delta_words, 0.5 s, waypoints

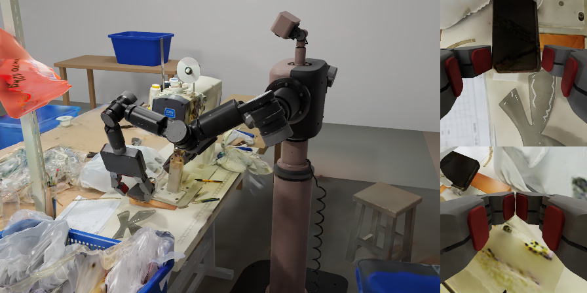R -235 781 1844, -76 62 -20, -24 2 97, 12. L -328 790 1615, 6 88 47, 95 10 -31, 61. Camera 847, 0 34 94, 100 0 0

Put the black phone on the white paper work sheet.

R close 1 L left 2 up 1 near 4 tipaway 0 close 7
